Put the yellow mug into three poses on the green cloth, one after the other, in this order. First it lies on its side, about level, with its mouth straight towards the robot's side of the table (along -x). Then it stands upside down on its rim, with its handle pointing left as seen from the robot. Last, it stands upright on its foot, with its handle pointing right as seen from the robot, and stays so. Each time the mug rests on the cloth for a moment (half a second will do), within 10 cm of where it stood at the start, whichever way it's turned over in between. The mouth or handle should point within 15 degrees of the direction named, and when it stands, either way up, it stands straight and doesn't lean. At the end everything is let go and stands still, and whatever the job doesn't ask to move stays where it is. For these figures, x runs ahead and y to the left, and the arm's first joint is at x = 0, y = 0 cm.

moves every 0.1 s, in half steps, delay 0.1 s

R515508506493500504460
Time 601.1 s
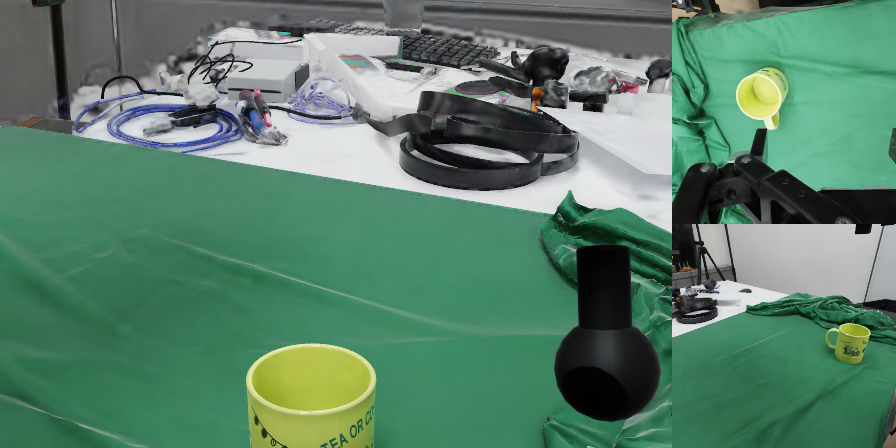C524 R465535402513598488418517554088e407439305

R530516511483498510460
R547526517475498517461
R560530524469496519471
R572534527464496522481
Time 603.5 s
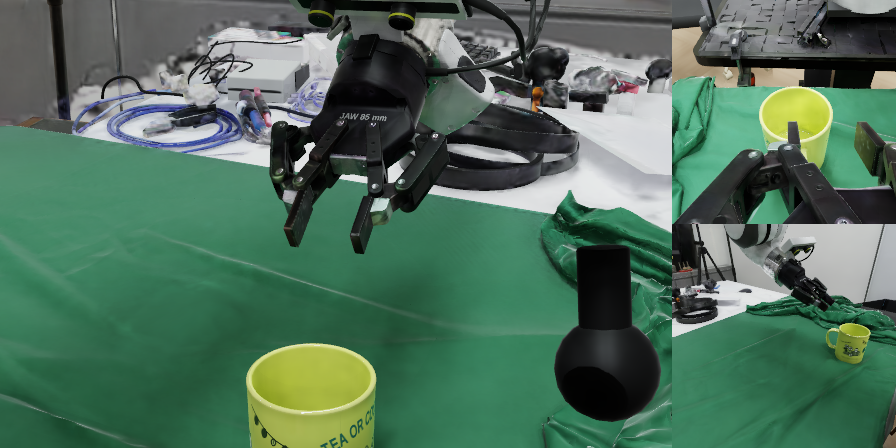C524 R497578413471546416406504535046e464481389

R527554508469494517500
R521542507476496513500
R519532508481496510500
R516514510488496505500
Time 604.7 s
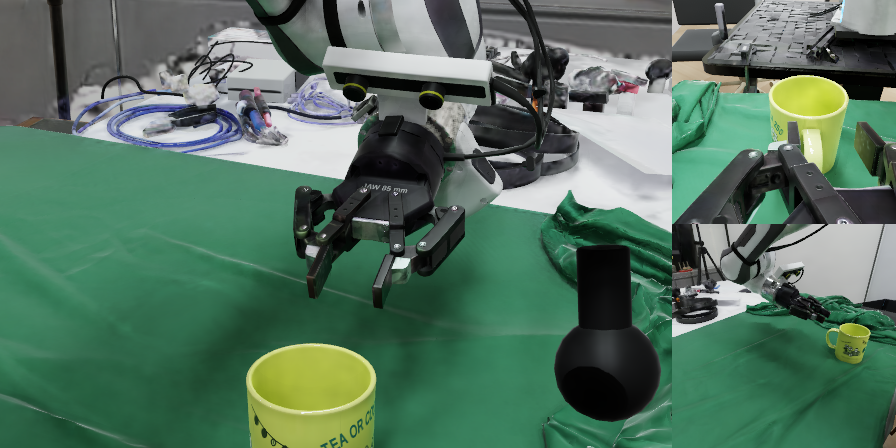C524 R501587414470528409405499531046e467509397

hold
hold
R497518493
R497536485
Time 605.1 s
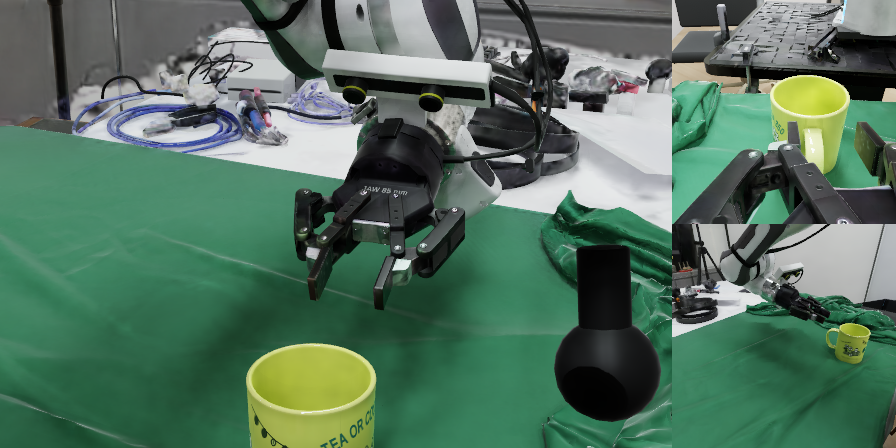C524 R501588414470527409405499531046e467510397

R495554478
R496570474
R494572472
R492568473
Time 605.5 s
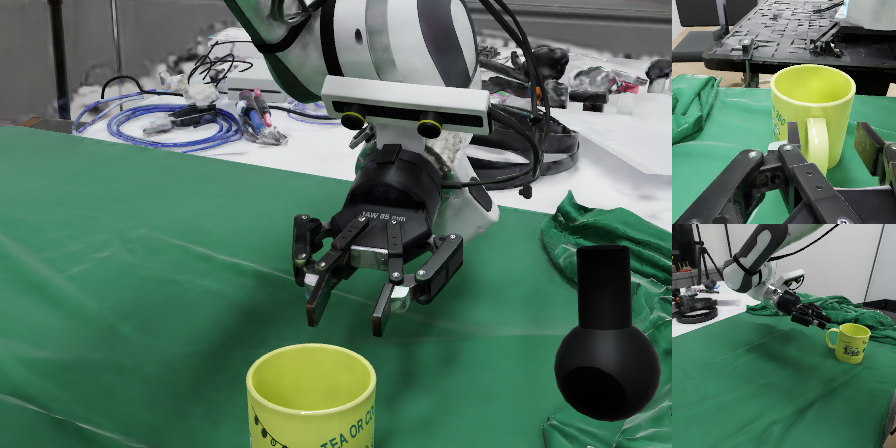C524 R500595411470526408405499530046e467513397

R493554478
R492542482503504497500
R495526486503504497460
R494518490503506497460
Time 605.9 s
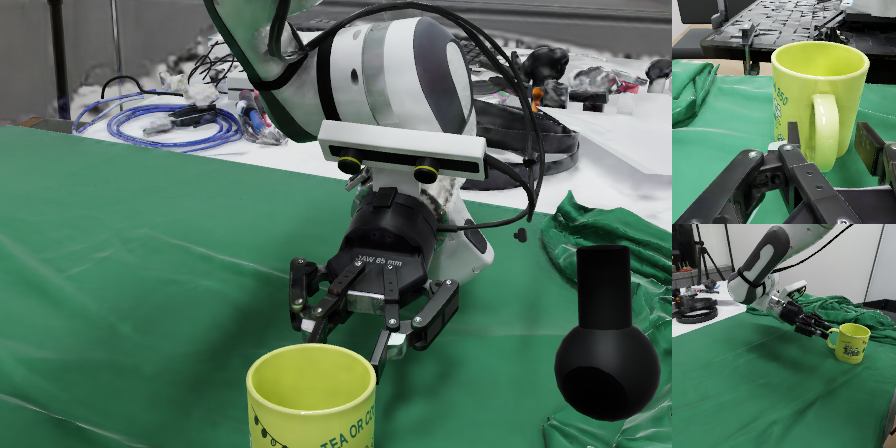C524 R500601409471525408405499530043e468516397

R495512495505506497460
R495510495505506495467
R495510497505506495477
R495510497505504495482
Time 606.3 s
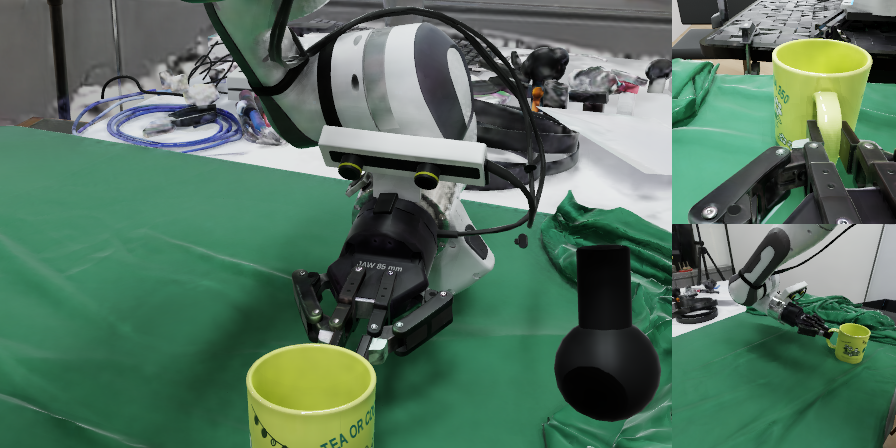C524 R500601408471525408405499530017e468515397

R495494497512506495482
R496478499520506492482
R496466499531508491490
R492454498537508490490
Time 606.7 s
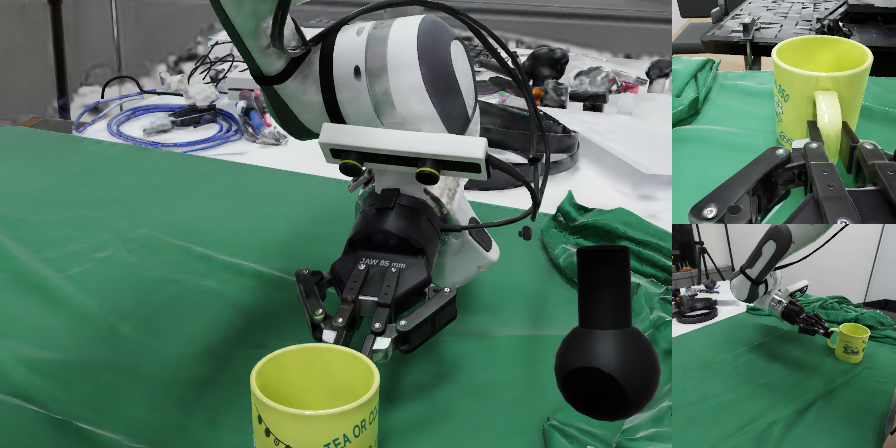C524 R501601409471530409405501530017e468510396

R485444494541508491490
R478438491543508492490
R471438485545508490490
R468438478547508491490
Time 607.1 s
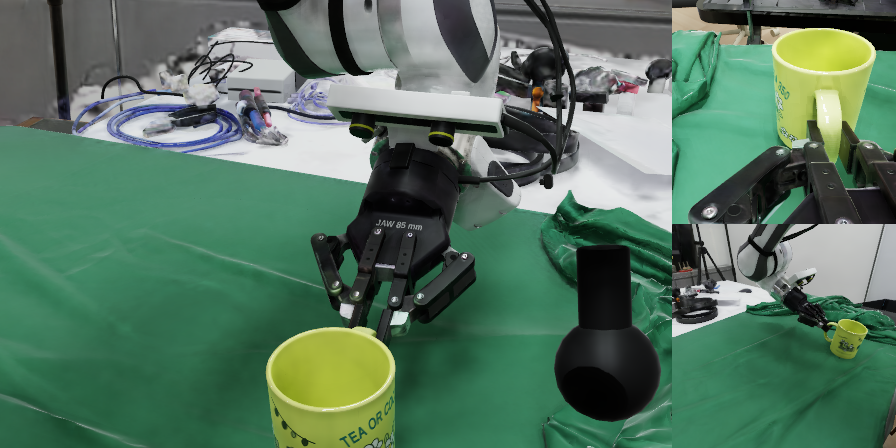C524 R504597411472553420406501533017e469488389

R465440473548508489490
R466442469550508489490
R465444467552508490490
R465446467552508488490
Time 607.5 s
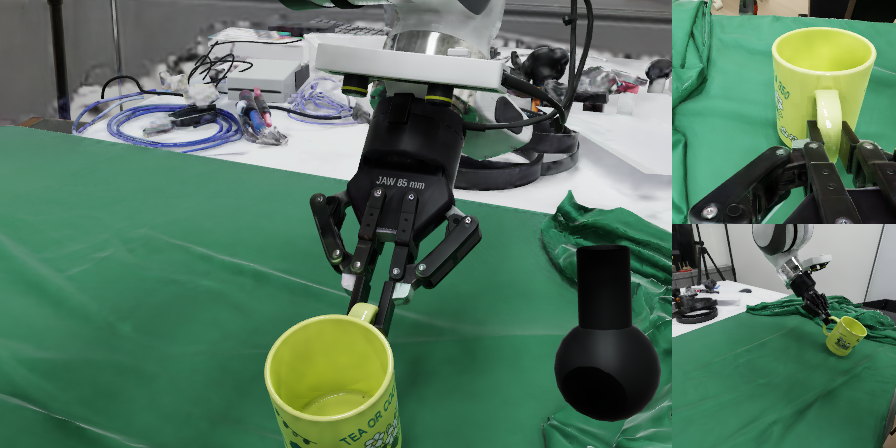C524 R505592411475574437407499536017e465467378

R465448465554506488490
R466448463554504488490
R468450464554502488490
R468454464554502488490
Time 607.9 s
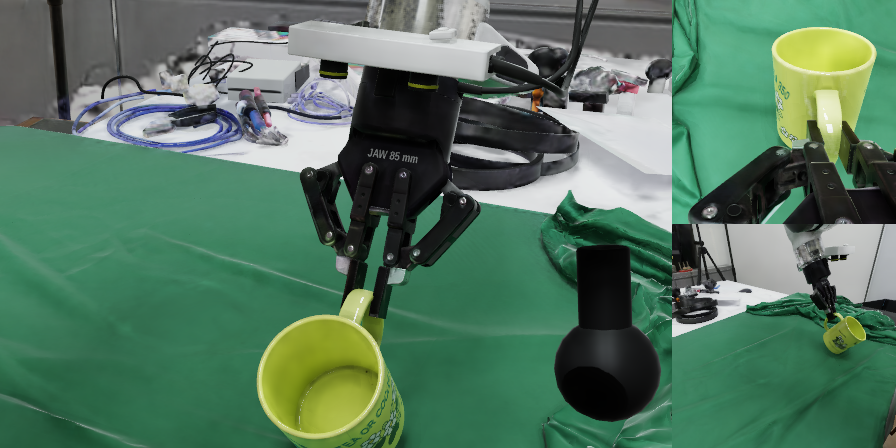C524 R504588409479588458408497540017e459453365

R469460464554502488490
R471464464556502489490
R473472465555500486490
R477478466555500484490
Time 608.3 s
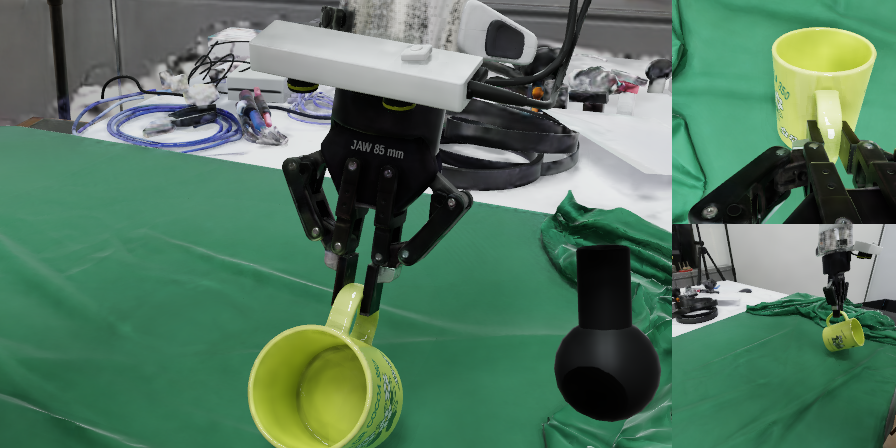C524 R502586405486598488410492542017e449442352

R479484468553500484490
R480488471551500483490
R483492475545498484490
R488494481539496484490
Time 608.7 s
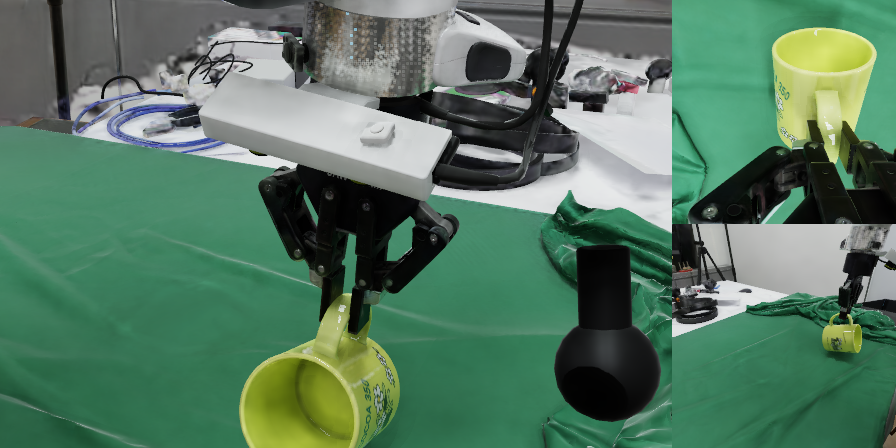C524 R500587402492599511410488543017e443438345

R493496488532496487490
R497496495528494488490
R499498504519494490490
R502500511512492493490
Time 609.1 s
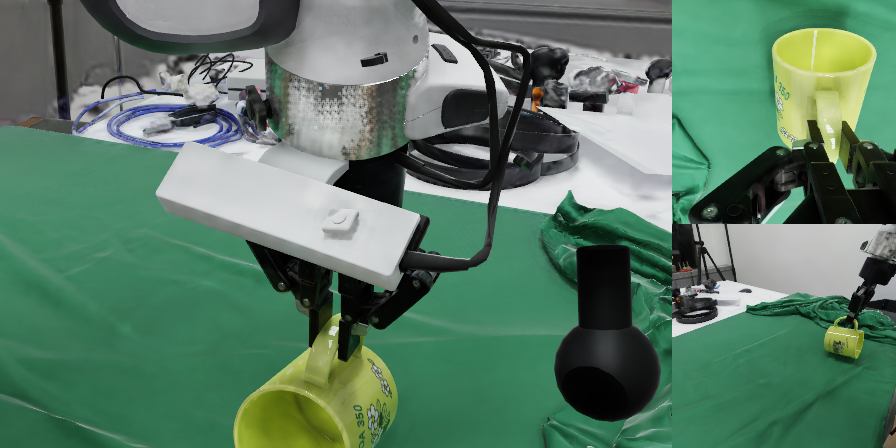C524 R499589398499596527411486543017e441437344

R501498515505492495490
R502498517505492497490
R502498517502494499490
R502496517504494499490
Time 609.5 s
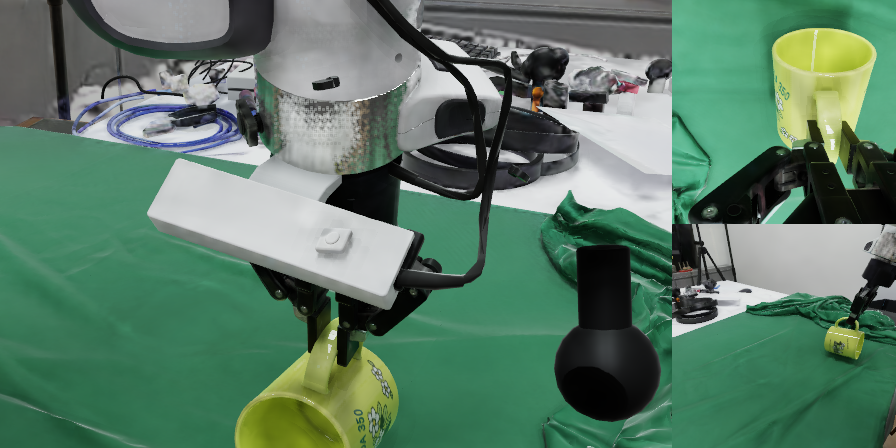C524 R499589397500596529410487542017e440437344

R502496517502494499490
R502496517502494499490
R502496517502494499490
R502496517
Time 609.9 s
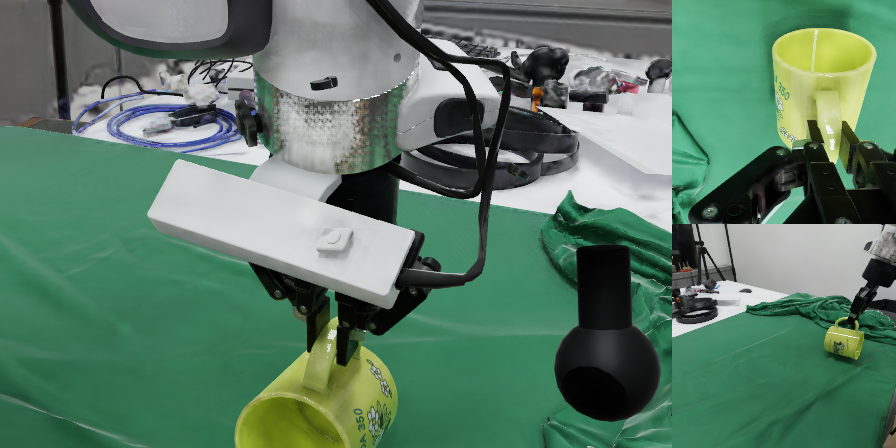C524 R498589398500596529410487541017e440437344

R505496514
R506498510
R505498505
R501500502
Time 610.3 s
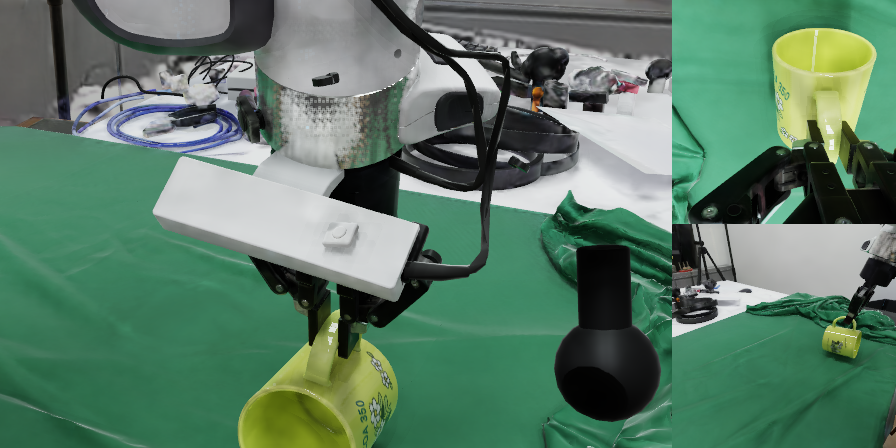C524 R499589399500596529409488539017e441438344

hold
hold
hold
hold
R498498500502500500528
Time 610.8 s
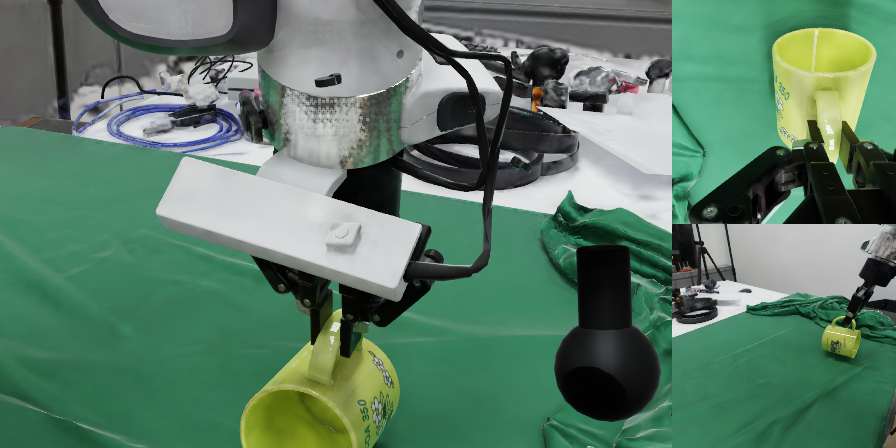C524 R499589400500596529409488539017e441438345

R498498500502500500528
R498498500502500500528
R497500497500500502519
R495502497490498506510
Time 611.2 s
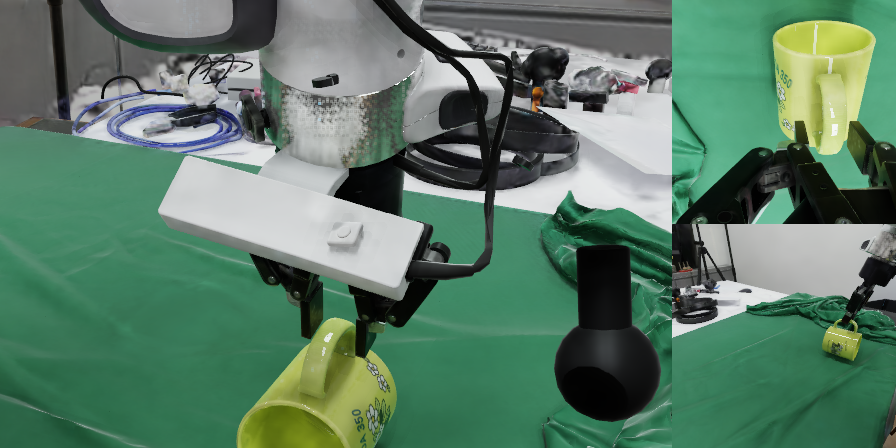C524 R500588400500595530409488539045e441438344

R493502496484496508500
R495504495474496512500
R495504497470496513500
R495506497461496517500
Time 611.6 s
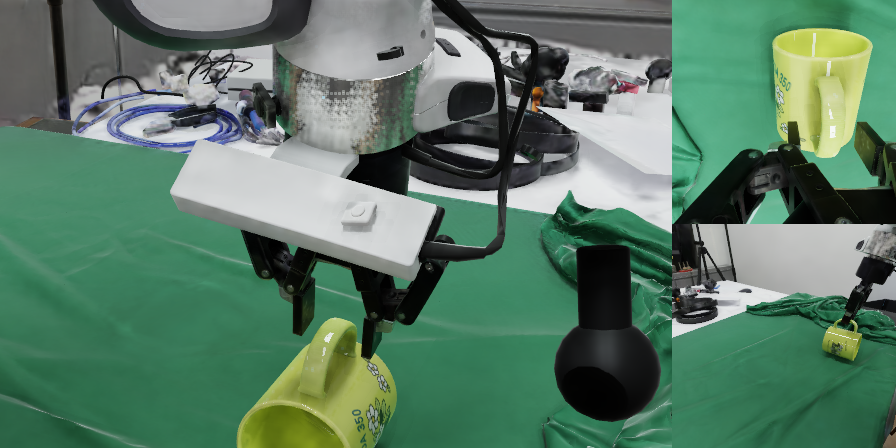C524 R499588400496597523408487537046e441438344

R497508497454496520500
R501510496450496521500
R505514497448496521500
R507518497446494520500
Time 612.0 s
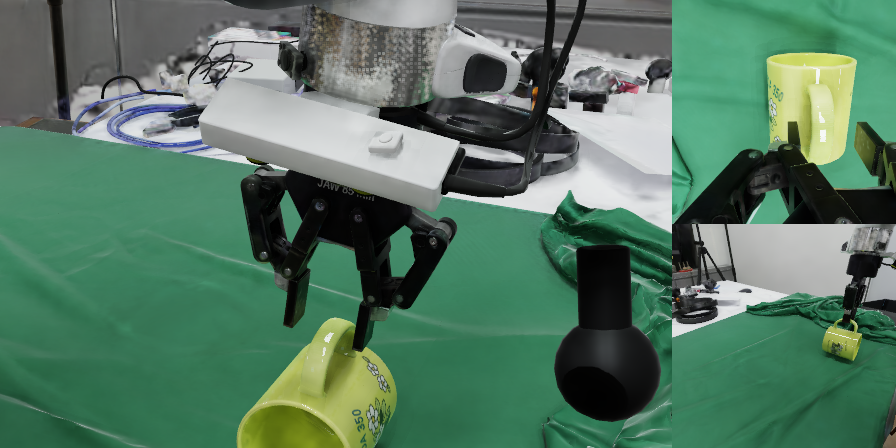C524 R497587399485599503408485536046e444439345

R508522500444494520500
R510524500444494520500
R515524499442492519500
R516524500442492517500
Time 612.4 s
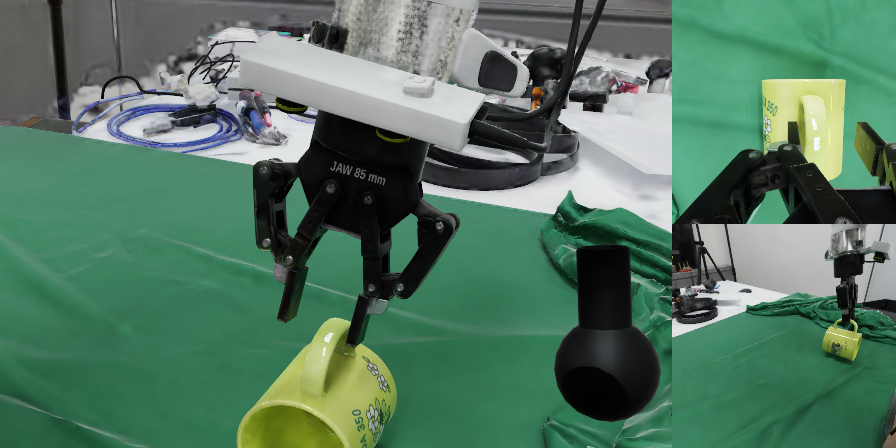C524 R496587399473593476408482536046e451443354

R519524498442492517500
R519524498456494510500
R521522499470496503500
R519518496480498497500
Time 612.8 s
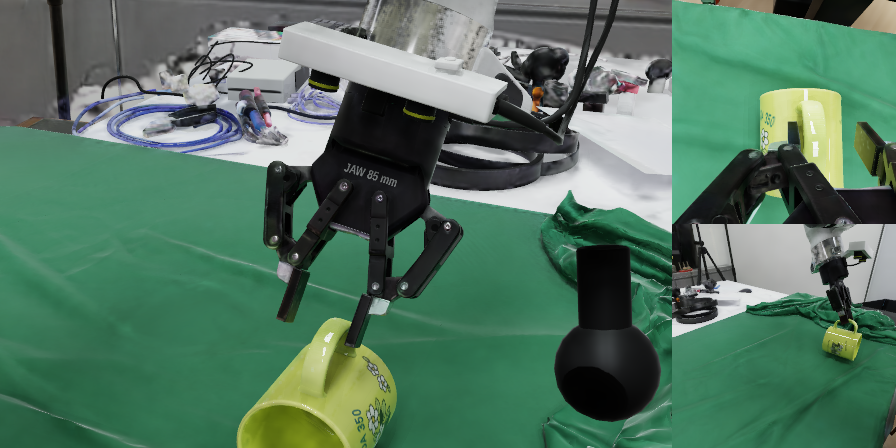C524 R496588400466585459409481536046e457449362

R516512492486500497500
R514506491489500495500
R511506490489500493500
R508506494491500496500
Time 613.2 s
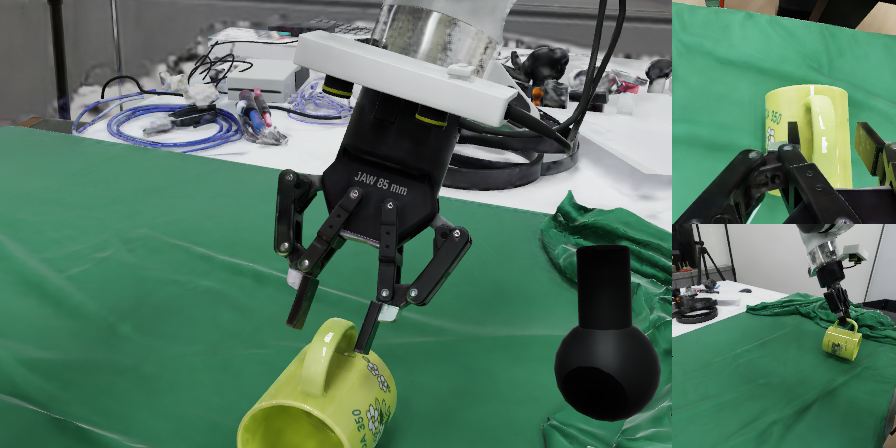C524 R498589399466583455409483537046e459452365

R503508497495500497500
R500506498
hold
hold
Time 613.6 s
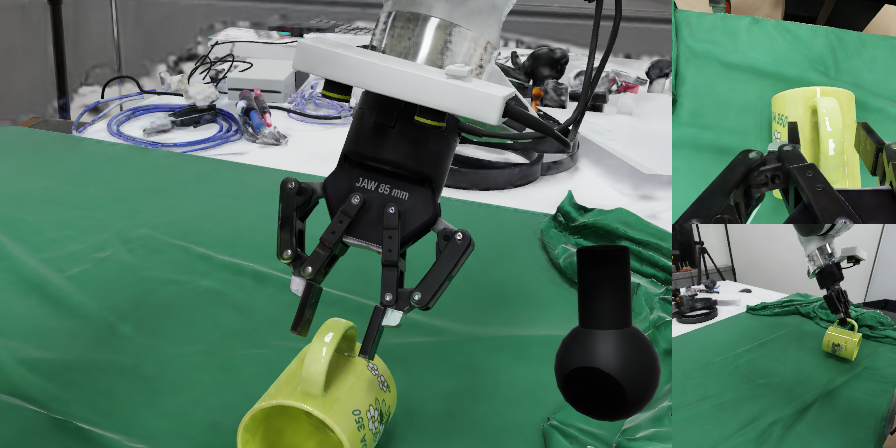C524 R498590399467582453408485537046e460453366

hold
hold
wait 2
R496498501499498498460
R494498499495498495460
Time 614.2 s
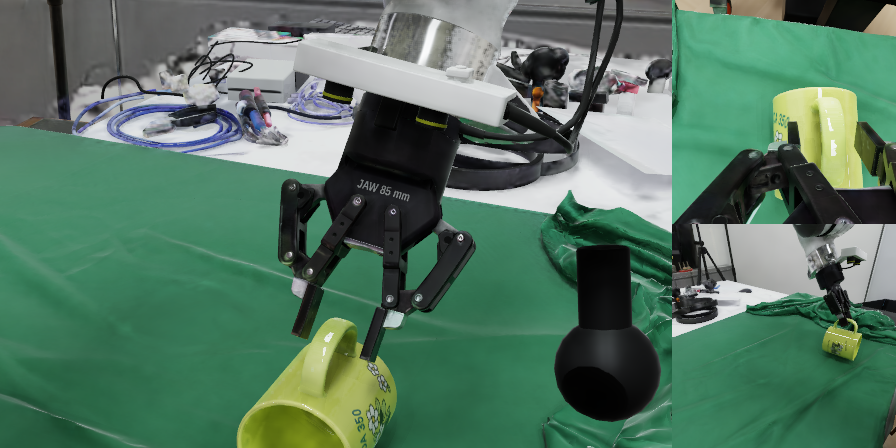C524 R498590399467582452408485537044e460453366

R494498499497498495460
R492498498497498497467
R495498497498500500477
R495496495498500500482
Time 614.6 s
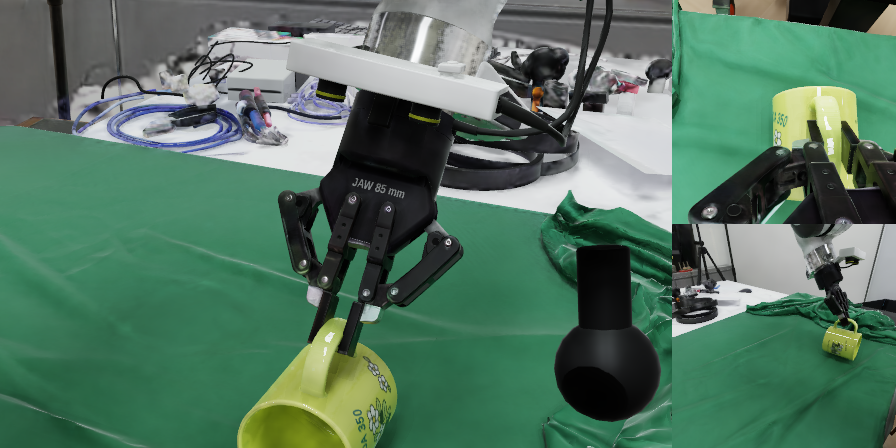C524 R498590399469582451408487536018e459453366

R495486495501508496482
R493474496502516490482
R494466499504528482490
R493458503508538475490
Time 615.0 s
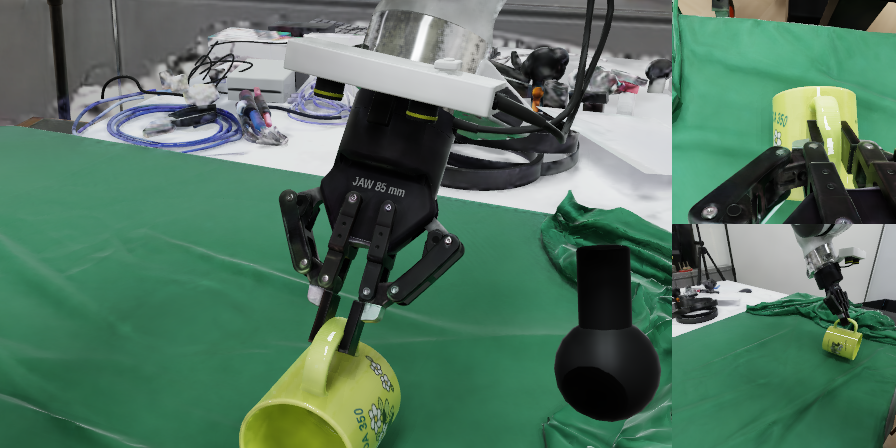C524 R498590399469582451409490540018e459453366

R492460508511544472490
R491466512511548470490
R490474514511550470490
R492480517511550470490
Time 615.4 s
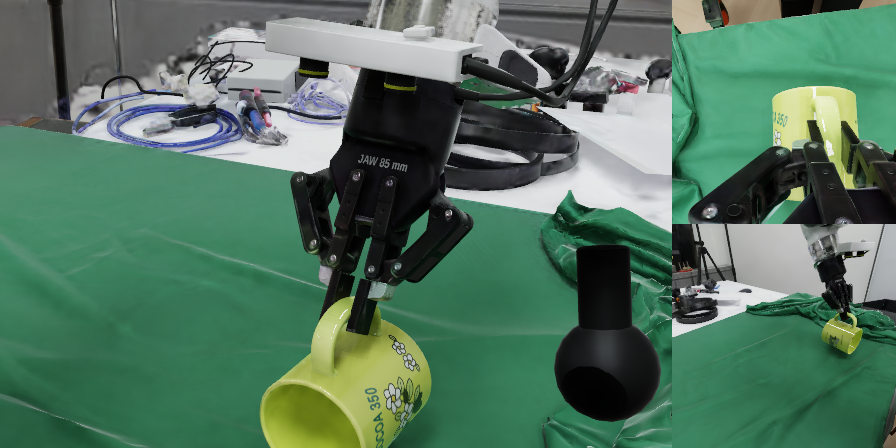C524 R500586400473586458418502557018e456449363

R493484519512550468490
R495484521510550467490
R494484523510550467490
R497484522508550467490
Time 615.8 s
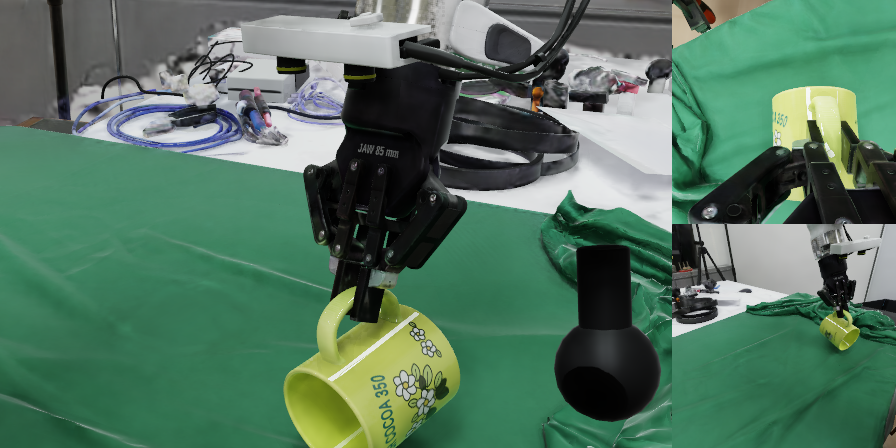C524 R502585403479591465434513574018e453446360

R497486522508548467490
R497486520506546465490
R498488518505544462490
R498488516503544462490
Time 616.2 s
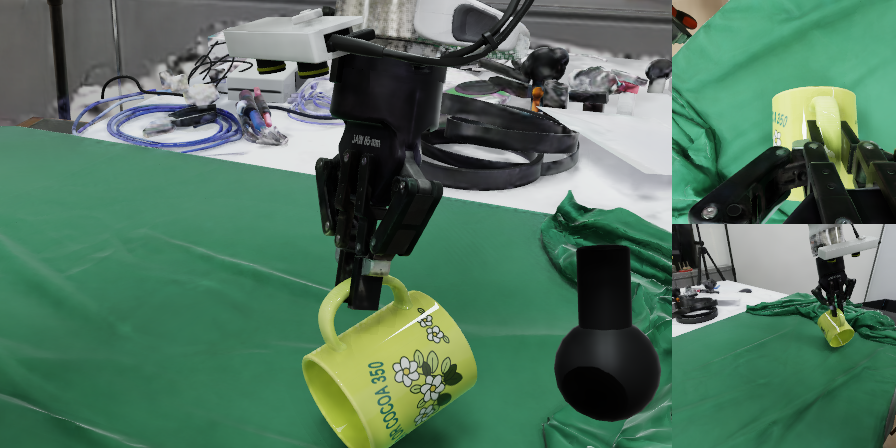C524 R503585407488595471460522589018e449445359

R494490515501544461490
R492492515501542459490
R488496516499540459490
R486500515500538457490
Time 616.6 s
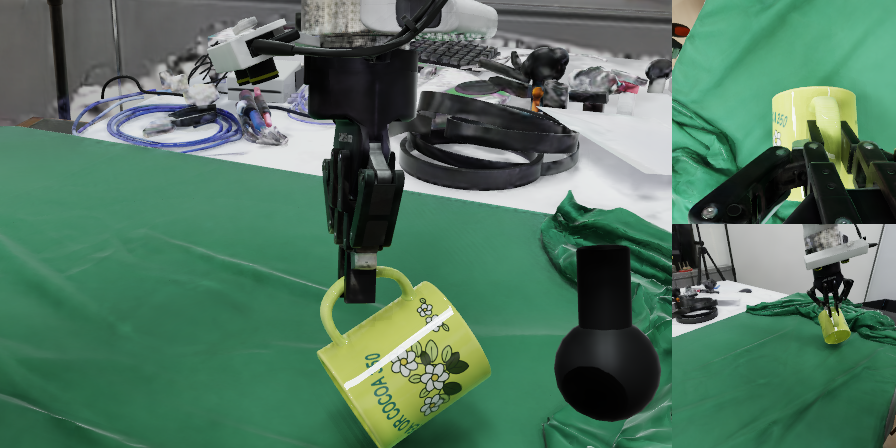C524 R502586410500595470485530594018e446444360

R480504516500538457490
R477508517500536455490
R475514517498534454490
R474520516498532454490
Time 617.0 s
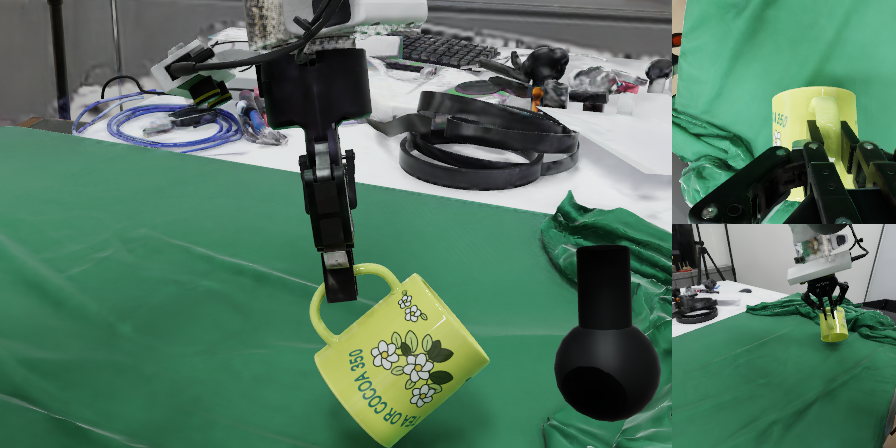C524 R500587412514593466506533594018e443444362

R474524516499528452490
R474526514497526450490
R475528511497522450490
R476528507496520448490
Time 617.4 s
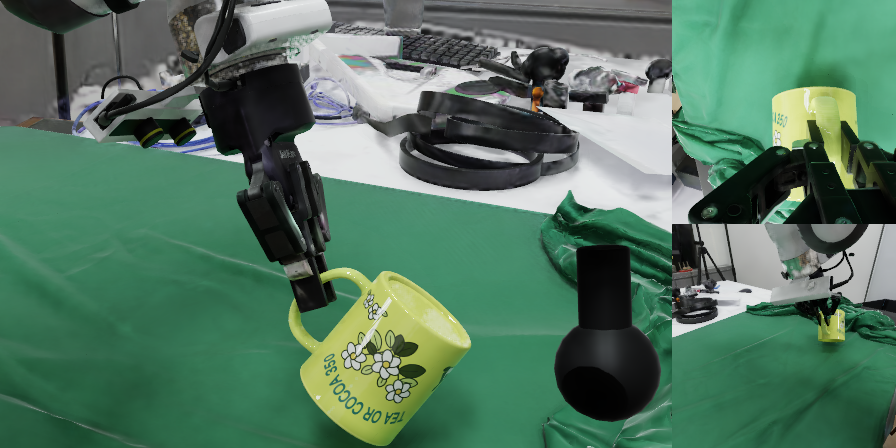C524 R495592416533586462530529591018e439447369

R478528505498518446490
R480528506499514444490
R482530506501510445490
R485532505501508443490
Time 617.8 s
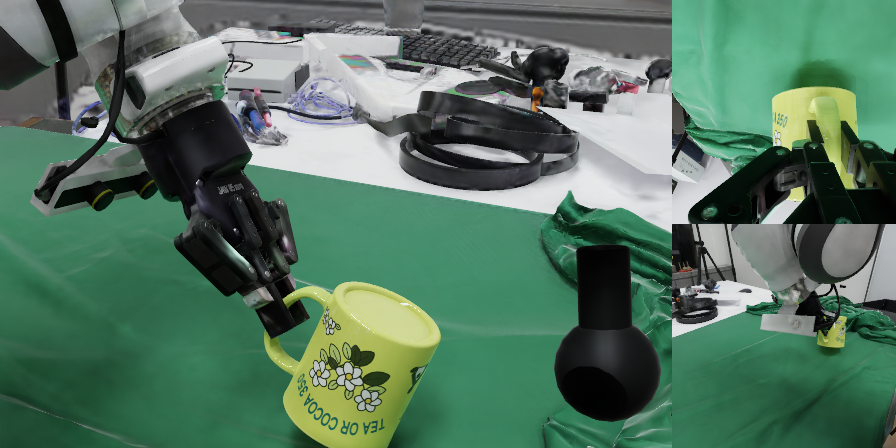C524 R490597416551575459543519588018e433451377

R489532502502506447490
R494532501504504450490
R500526502505502460490
R504520501503502468490
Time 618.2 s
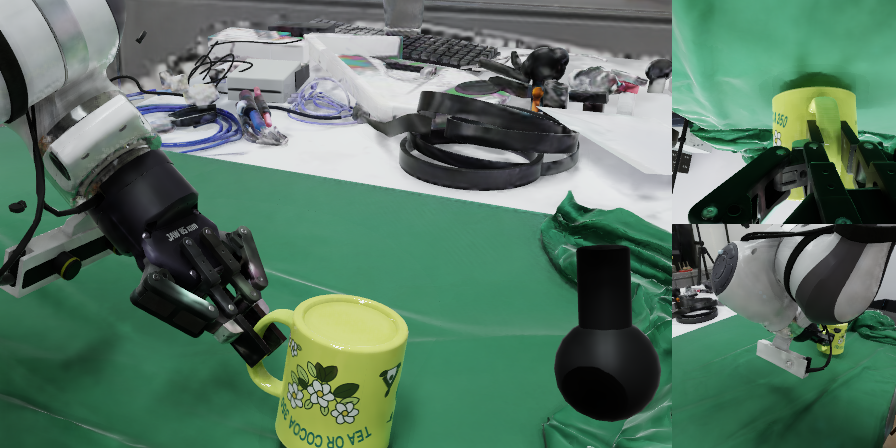C524 R486602416567562459548505587018e426458385

R508512500501500480490e461530528
R510508500498500489490e467522519
R510504500
R504504499
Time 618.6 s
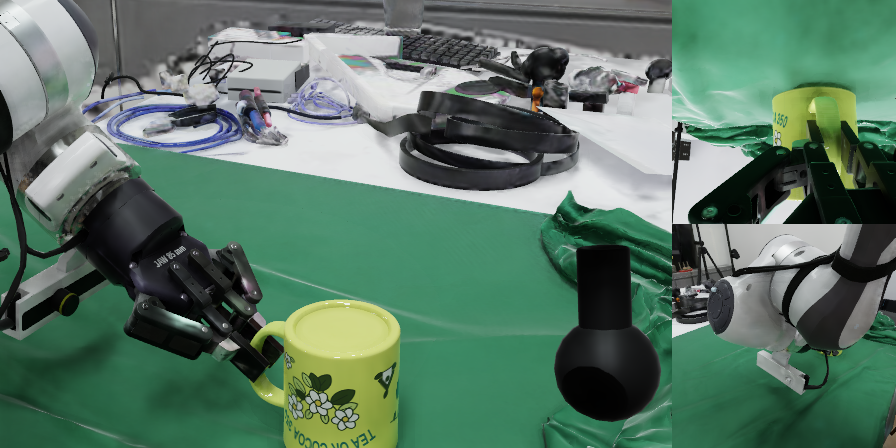C524 R487604417573556460548500588018e422462389

R501504496
R497504495
R497502495
R495502495
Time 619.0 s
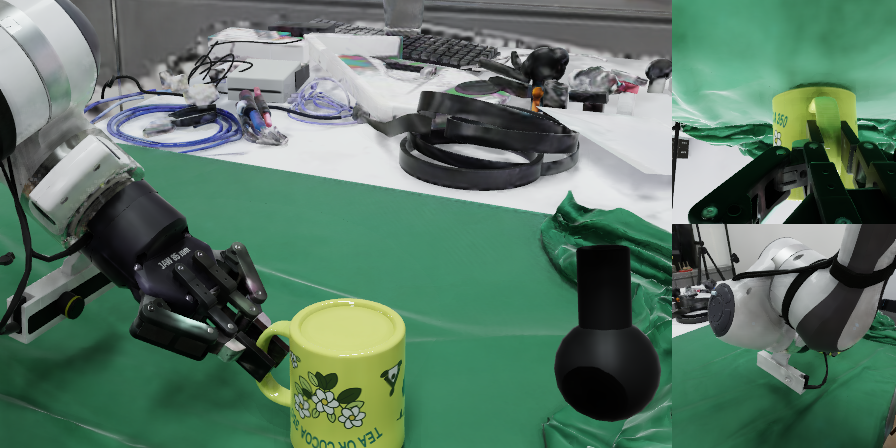C524 R488604417573556460549499587018e421463390

R495502497
R497500497
hold
hold
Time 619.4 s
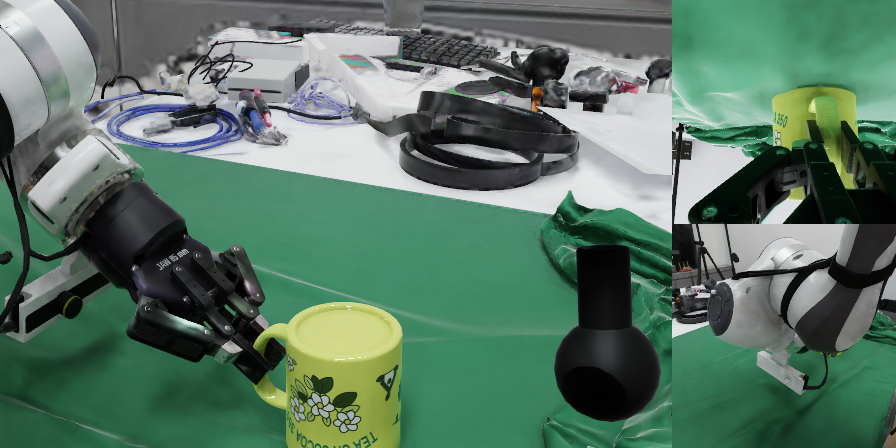C524 R487604416572556460549500587018e421463390

hold
hold
R500500500500500500528
R500500500500500500528
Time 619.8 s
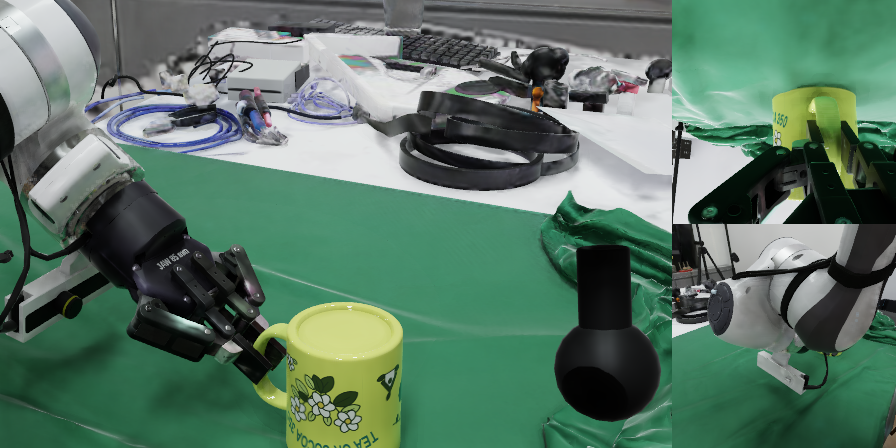C524 R487604416572556459549500587018e421463390

R500500500500500500528
R498500500500500500519e481502502
R498500500500500500510e475504500
R496502499
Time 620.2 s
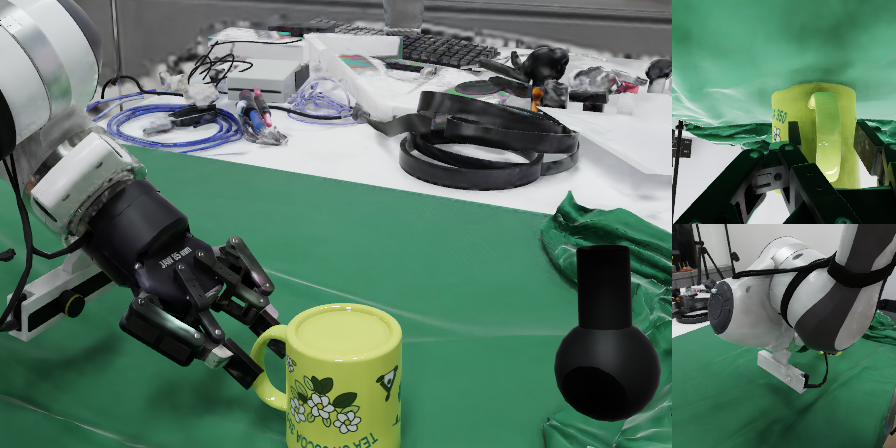C524 R488603416572555459549500587046e420463389

R494508499
R497510495
R501508494
R503504497e485504501
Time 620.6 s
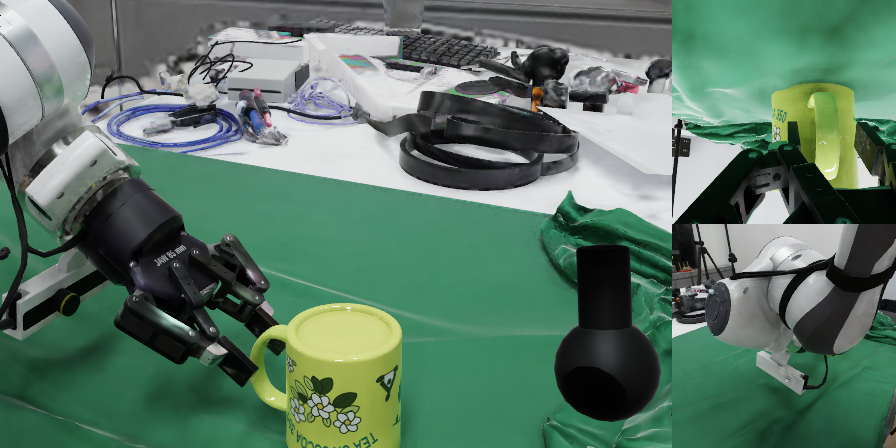C524 R487604417573556459548501588046e417463390

Re485502501
hold
R496498501
hold
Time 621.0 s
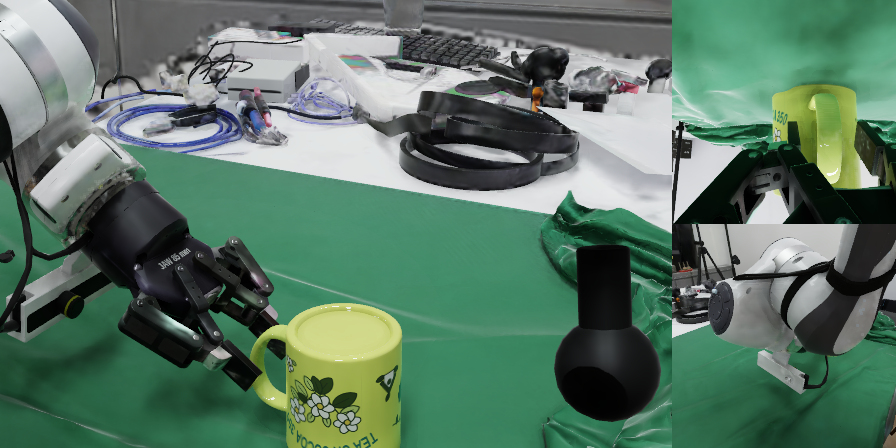C524 R487604416572556459549500587046e416463390

hold
hold
hold
hold
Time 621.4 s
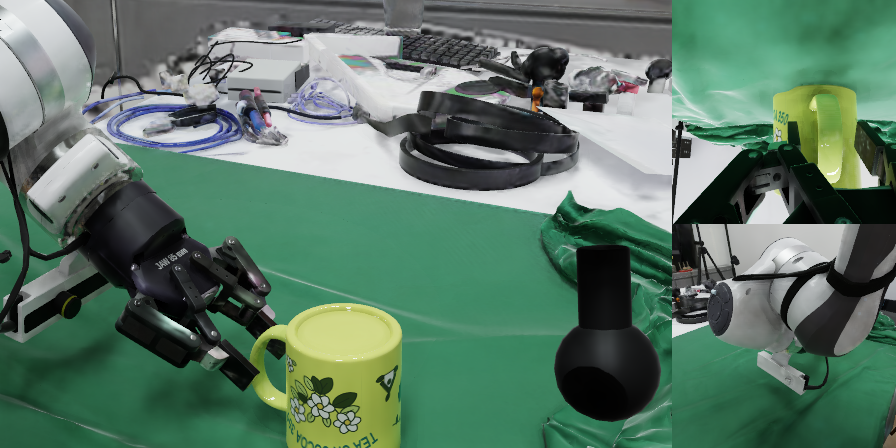C524 R487604416572556459549500587046e416463390

hold
hold
R500504502502500500460
R500510502502500500460
R501508502502500500460
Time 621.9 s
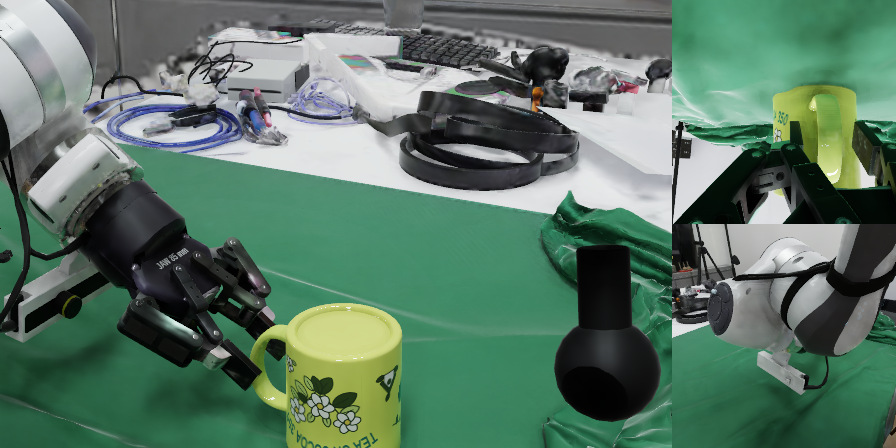C524 R487604416572556460549500587032e415464390

R502506500500502500467e480512506
R502504500500502498477e476512507
R502504500500500498483
R501488502505502505482
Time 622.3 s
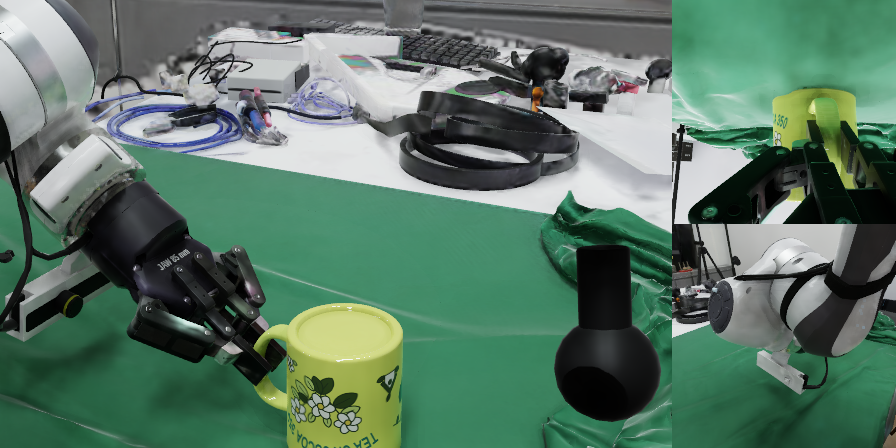C524 R487605416572557459549500587017e414464390

R501472502509504512482
R503456505519508525490e530434443
R503442505526510537490e548412417
R501436502531512544490
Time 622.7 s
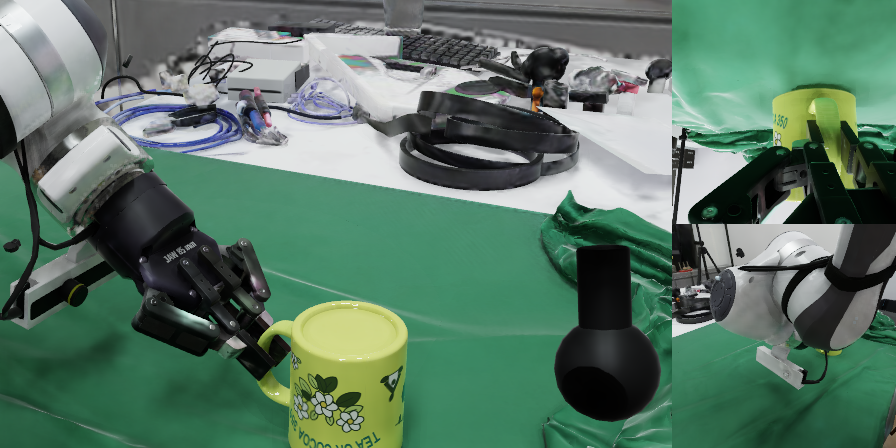C524 R489603417566564461552499586018e416460386

R496434499534512547490
R496436493534512549490
R498438489534512549490
R501440488532512549490
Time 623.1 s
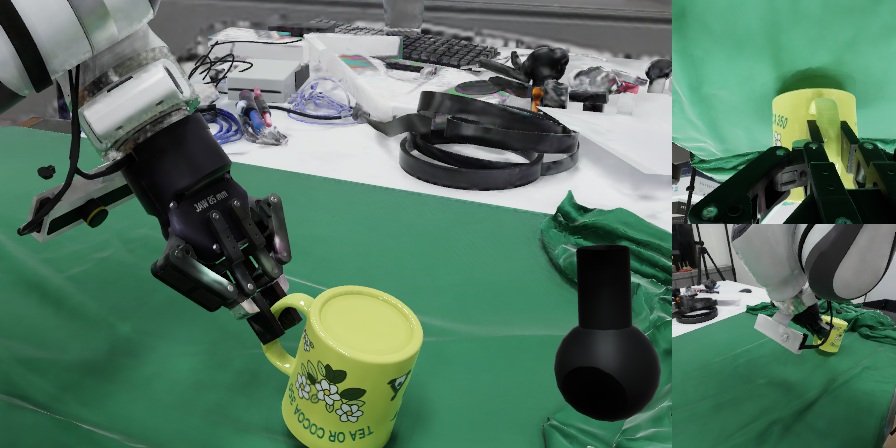C524 R490596419548582469557498582018e424450376

R503444488532512547490
R503446488533512545490
R504450491535512545490
R504450493535512545490
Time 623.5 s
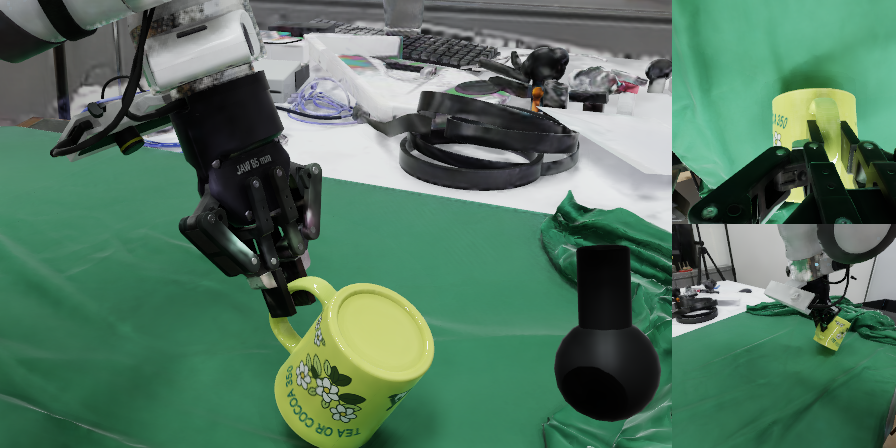C524 R492592417528593478562499578018e432444365

R506450493535510545490
R508452494533510543490
R508454494533510543490
R510460494533510543490
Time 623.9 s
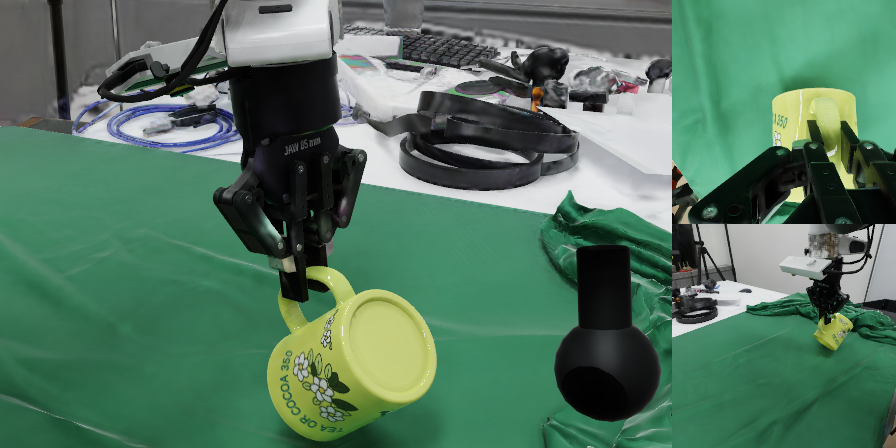C524 R495587416503600495568502573018e437441357

R508466492533508545490
R510470494533508545490
R513474499532508547490
R516478504532510547490
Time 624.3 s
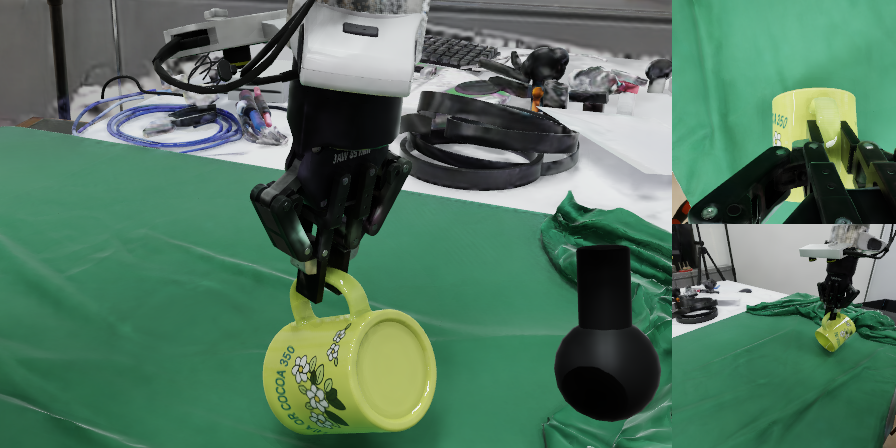C524 R497586412482598511572505569018e441440354

R519484505532510547490
R523494507529508542490
R523504507528508539490
R520508511521506532490
